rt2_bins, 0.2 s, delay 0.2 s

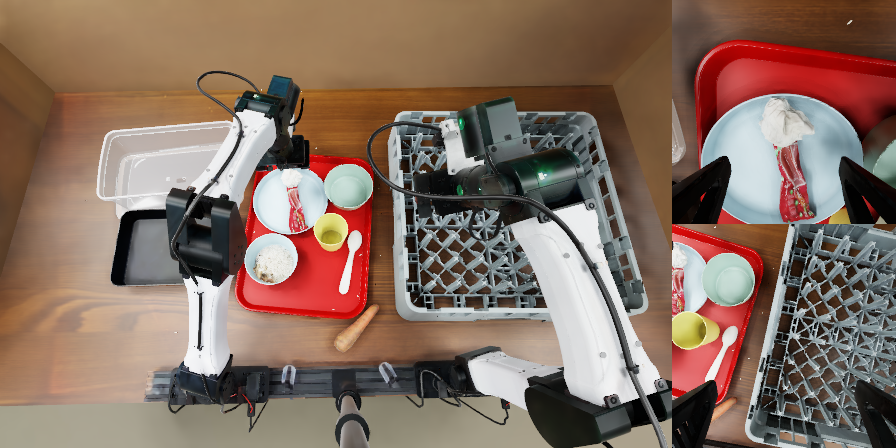R 304 -183 295, 41 7 -91, 18 -98 0, 95. L 475 116 97, 13 -3 -99, 1 -100 3, 74. Camera 34 8 862, 35 -1 -94, -3 -100 0

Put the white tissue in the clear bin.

0 128 128 128 128 128 128 0 128 128 112 128 128 128 73
